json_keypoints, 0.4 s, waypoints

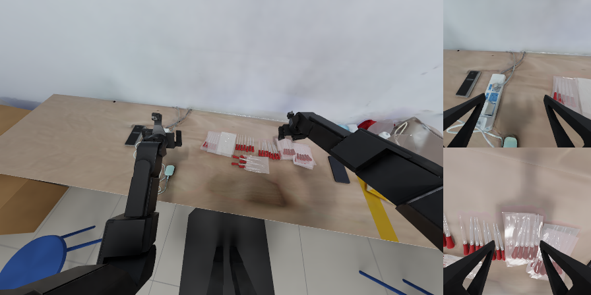R 608 -328 66, 6 0 -100, -1 -100 0, 77. L 552 274 197, 84 9 -54, 3 -99 -13, 99. Base. Camera 219 25 643, 50 1 -87, 1 -100 -1
{"right": {"points": [600.8, -327.9, 185.4, 608.6, -279.7, 65.4, 607.5, -377.0, 65.7]}, "left": {"points": [451.7, 262.8, 261.9, 554.0, 215.2, 189.6, 550.5, 333.1, 205.0]}, "base": [0.0, 0.0, 0.000]}

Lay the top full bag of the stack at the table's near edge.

{"right": {"points": [588.2, -335.9, 171.8, 594.7, -286.5, 51.6, 592.9, -386.9, 52.2]}, "left": {"points": [451.8, 262.7, 261.7, 554.1, 215.2, 189.6, 550.5, 333.1, 204.9]}}
